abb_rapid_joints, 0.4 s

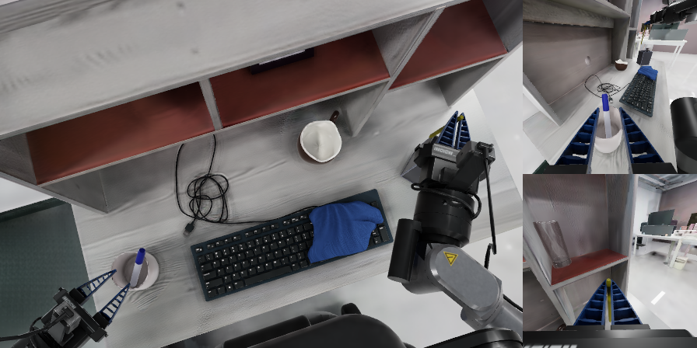R joints 23 -45 13 -139 52 68 -4, 349 -430 301, 82 -56 -14, -56 -83 -2, 6. L joints 14 48 -5 -80 -40 -67 29, 272 256 142, 49 -84 -24, -87 -50 0, 35. Camera 200 -18 1065, 21 -7 -98, -30 -95 0
T_ROB_R: MoveAbsJ [22.7,-45.0,13.1,-138.9,51.8,67.5,-3.7], vmax, fine, tool0;
T_ROB_R: g_MoveTo 6.5;
T_ROB_L: MoveAbsJ [13.7,47.9,-5.0,-79.7,-40.4,-67.2,29.1], vmax, fine, tool0;
T_ROB_L: g_MoveTo 35.3;

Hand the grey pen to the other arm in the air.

T_ROB_R: MoveAbsJ [14.2,-54.7,33.4,-137.2,72.4,47.3,8.9], vmax, fine, tool0;
T_ROB_R: g_MoveTo 0.0;
T_ROB_L: g_MoveTo 35.8;
